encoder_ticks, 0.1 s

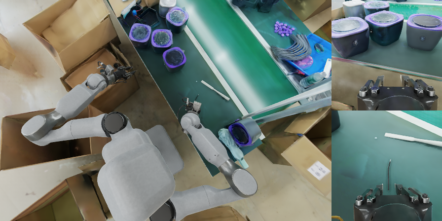R joints -151 -75 104 109 129 -18 56, 444 156 32, 45 36 -82, 63 -78 0, 26. L joints 150 -67 -97 -128 -68 19 12, 209 560 79, 77 21 -60, 26 -96 0, 36. Camera 134 -4 1133, 11 19 -97, 87 -50 0
335,1200,3231,3285,3520,1842,2688,26,3749,1289,950,594,1273,2264,2180,36

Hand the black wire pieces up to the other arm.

325,1189,3224,3263,3507,1842,2677,26,3749,1289,950,594,1273,2264,2180,36
